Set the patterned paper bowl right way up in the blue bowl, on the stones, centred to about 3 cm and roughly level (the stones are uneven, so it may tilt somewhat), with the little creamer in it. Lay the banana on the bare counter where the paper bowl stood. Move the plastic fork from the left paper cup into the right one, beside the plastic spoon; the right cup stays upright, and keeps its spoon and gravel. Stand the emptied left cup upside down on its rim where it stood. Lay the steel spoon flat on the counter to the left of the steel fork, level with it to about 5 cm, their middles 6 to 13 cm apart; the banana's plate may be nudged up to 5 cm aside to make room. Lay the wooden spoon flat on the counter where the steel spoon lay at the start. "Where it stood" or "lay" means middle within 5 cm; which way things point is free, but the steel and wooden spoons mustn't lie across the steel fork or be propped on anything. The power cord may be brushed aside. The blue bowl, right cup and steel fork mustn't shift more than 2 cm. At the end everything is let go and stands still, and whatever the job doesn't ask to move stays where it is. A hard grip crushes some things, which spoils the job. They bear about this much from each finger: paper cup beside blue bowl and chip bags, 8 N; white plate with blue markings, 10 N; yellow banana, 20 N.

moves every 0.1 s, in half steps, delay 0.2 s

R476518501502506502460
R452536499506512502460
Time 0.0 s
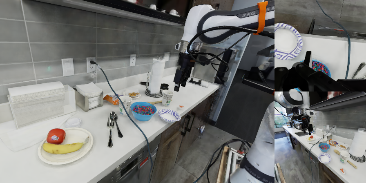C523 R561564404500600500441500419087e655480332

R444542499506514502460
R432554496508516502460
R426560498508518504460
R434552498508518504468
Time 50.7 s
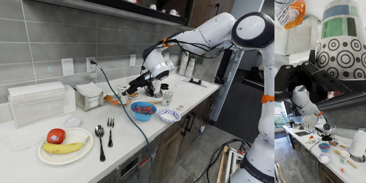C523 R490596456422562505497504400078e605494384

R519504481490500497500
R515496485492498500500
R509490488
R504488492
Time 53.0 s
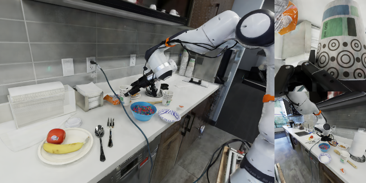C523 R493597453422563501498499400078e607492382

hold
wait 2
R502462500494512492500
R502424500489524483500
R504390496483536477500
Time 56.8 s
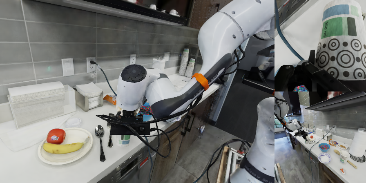C523 R500611380498592539400501492078e601485354

R488530531456502502500
R487520523456500502500
R485516509456498502500
R486512499462498502500
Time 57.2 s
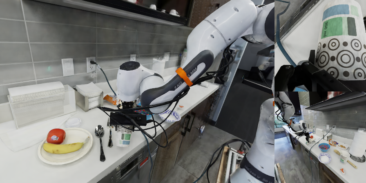C523 R500617388501599515400502495078e598488360

R488510501458498500500
R492510500456500498500
R492506496460500498500
R490506499468500500500
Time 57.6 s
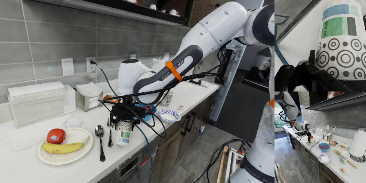C523 R499619390501600499400501494078e596490365

R490508499476498501500
R492508496480498501500
R492506496482500501500
R494502492486500501500
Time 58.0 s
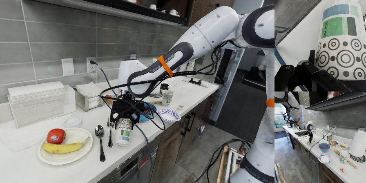C523 R499621392502599488400501494078e595492369

R495498490488500501500
R497494486490500501500
R497492484492500502500
R497492486492500500510
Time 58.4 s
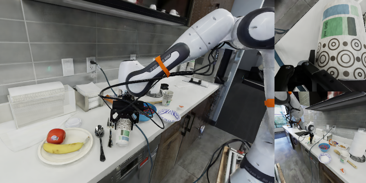C523 R498622393502599485400501494078e594494371

R499492486492502500510
R499494490494502500507
R500498494
hold
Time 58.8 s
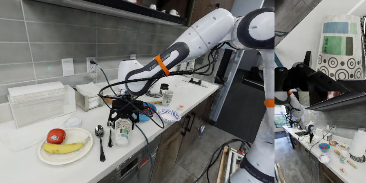C523 R498621391502598483400501494088e594494371

hold
hold
hold
hold
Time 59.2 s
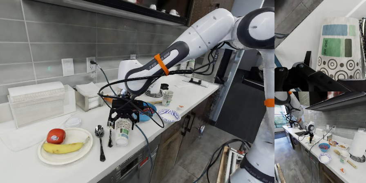C523 R498621391502598482400501494088e594494370

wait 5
R500504498516500501500
R500508496532502502500
R500512494548502503500
R503512490556504503500
R505506488558504505500
R506500492560506507500
R508498496558506507500
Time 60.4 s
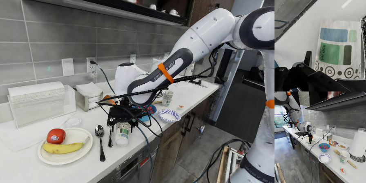C523 R497625390503600504400503494088e592493366

R506498496558506509500
R504502496556504509500
R502506494555504511500
R502506498540504508500
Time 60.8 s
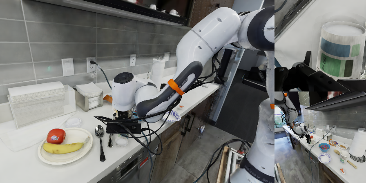C523 R498626388502593536400503497088e590493358

R502510500526502505500
R500512506514502505500
R497512512510502505500
R497514512510500505500
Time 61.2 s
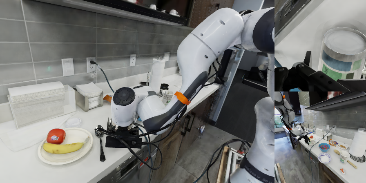C523 R498628387501589546400502498088e588493354

R494516506510500505500
R492516502508498504500
R490510499506498504500
R488504501506498504500
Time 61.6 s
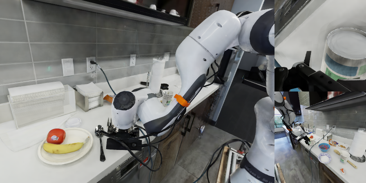C523 R499631388501588548400502499088e587494354

R486500503506498506500
R486498503506498506500
R486498501504498506500
R486498501504498506500
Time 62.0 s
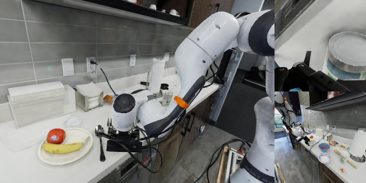C523 R500631388502587549400502499088e586495354

R488500499
R490500499
R494502500
hold
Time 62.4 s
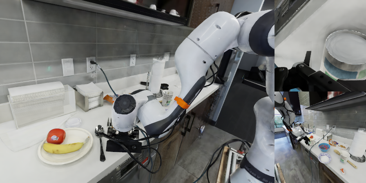C523 R498631388499586550400500498088e586495353

hold
hold
hold
hold
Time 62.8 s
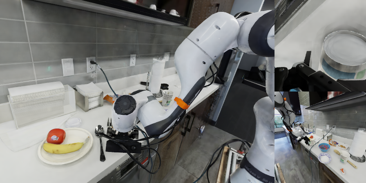C523 R498631388499586550400500498088e586495353

R500500498500500498480
R500500498500500498480
R500500500500500498483
R502500498500500498492
hold
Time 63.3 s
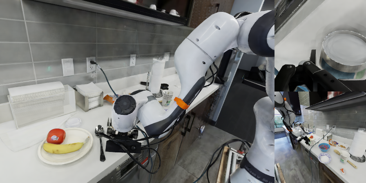C523 R498631388499586550400500498068e585495353

hold
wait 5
R502486500
R502472500
R500440500
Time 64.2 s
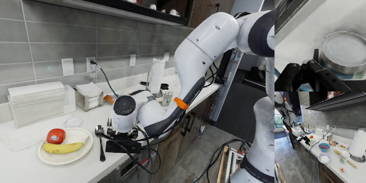C523 R498631388499586551400500498068e586495353

R502412500
R506386500
R508372498
R512404499
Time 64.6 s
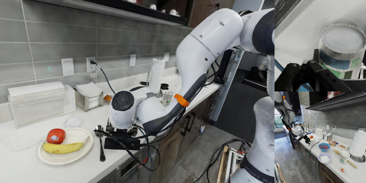C523 R496623388500586551400501498068e589493352

R516440499
R518476499
R520498499
R520504499
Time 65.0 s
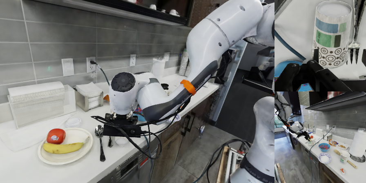C523 R495611388499586552400500498068e595488351

R518502499
R514498499
R508494498
R504492498
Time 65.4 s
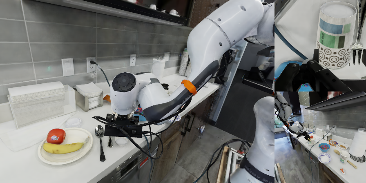C523 R498612388500586551400501498068e596488351

R500494498
hold
R496502498
R496504500
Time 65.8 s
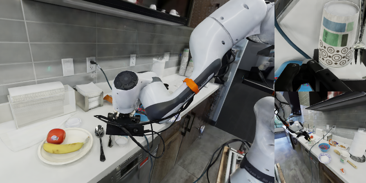C523 R498611388500586551400501498068e597487352

R496506500
R496504502
R496504502
R496504502
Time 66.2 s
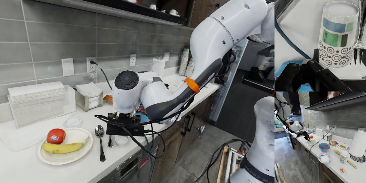C523 R498611388499586550400501498068e597487352

R498504500
R498504500
R496526502500500500521
R496550502500498500521
R494570504500498500518
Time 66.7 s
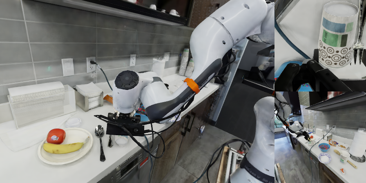C523 R498611388499587550400501498071e596488352

R494576508502498500509
R493560510
R491550512506500504500
R487538511506500504500
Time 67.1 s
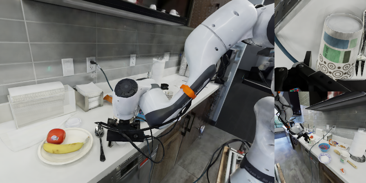C523 R499621387500588548400502496089e592490353

R487532511506500504500
R487526511506500504500
R485522511506500504500
R485520511506502504500
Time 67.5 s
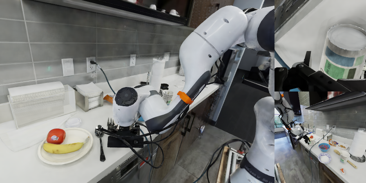C523 R499627387500588548400502495089e589492353

R485518511506502504500
R485518511508502504500
R485520513508502504500
R485514511508502504500
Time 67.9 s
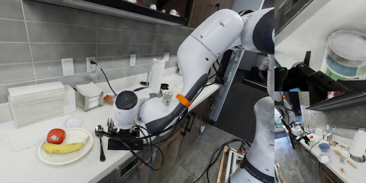C523 R499630387499588548400502495089e587494354

R483508511506502504500
R483502511506502504500
R483498511506500504500
R485498509506500504500
